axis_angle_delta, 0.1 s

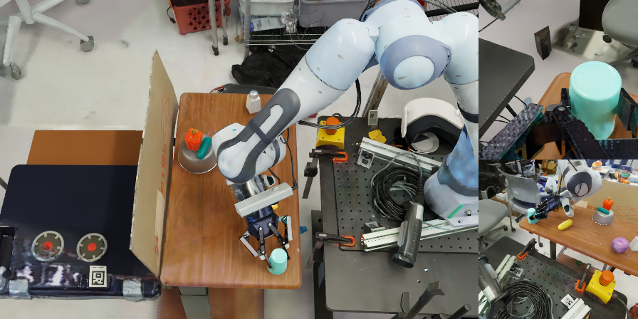R 458 231 37, -44 73 -52, 86 50 -2, 45. Camera 517 695 1250, 4 -52 -85, -100 -8 0

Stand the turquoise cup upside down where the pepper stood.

position: 0.4 -0.8 0.6; rotation: 0.91 -0.41 0.02 1.0; gripper: 6.5
